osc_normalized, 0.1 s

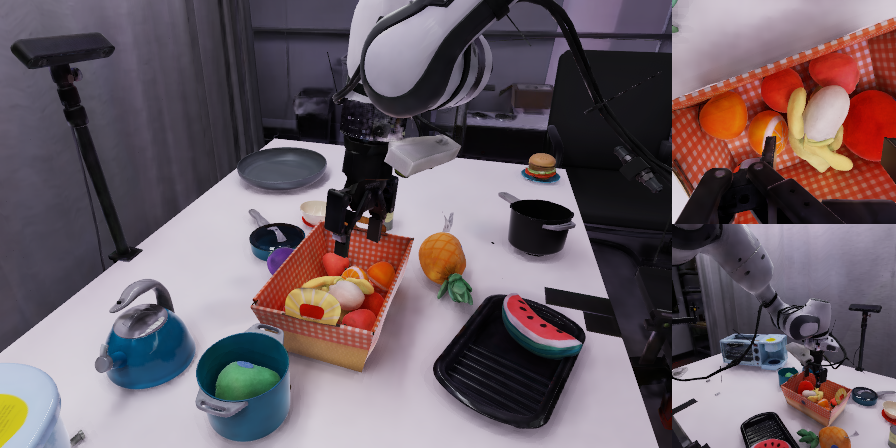R 648 -52 142, 5 14 -99, 36 92 15, 78. Camera 503 503 511, 27 -82 -50, -95 -31 0

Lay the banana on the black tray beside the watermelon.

[0.006, 0.016, -0.078, 0.000, 0.000, 0.000, -0.76]
